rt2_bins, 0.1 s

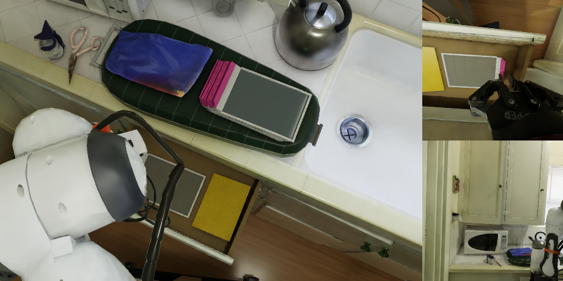R 368 189 -99, 0 0 -100, 21 98 0, 25. Camera 171 -82 997, 28 3 -96, 12 -99 0

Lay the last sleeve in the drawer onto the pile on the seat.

0 128 128 125 128 128 128 182
